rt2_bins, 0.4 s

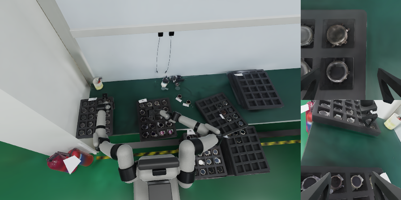R 427 34 167, 24 85 -46, 93 -6 37, 57. L 589 368 59, 53 1 -85, 2 -100 -1, 81. Camera -90 33 1316, 49 -3 -87, -9 -100 -1

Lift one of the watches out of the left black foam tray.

0 128 128 128 128 128 128 91 128 128 121 128 128 128 28
